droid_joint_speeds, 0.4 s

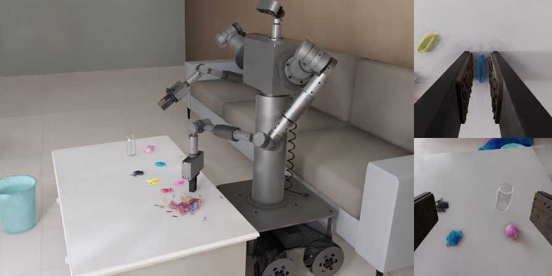R joints 61 -106 -68 -134 32 54 -9, 377 -437 292, 80 1 -60, -2 -100 -4, 78. L joints 47 118 -44 -60 -25 83 -26, 359 20 12, 1 -2 -100, -67 -74 1, 13. Camera 895 1678 897, -32 -88 -34, -94 34 0

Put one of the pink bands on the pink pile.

[0.00, 0.00, 0.00, 0.00, 0.00, 0.00, 0.00, 0.00, 0.00, -0.01, -0.01, -0.03, 0.00, 0.02, 0.00, 0.77]
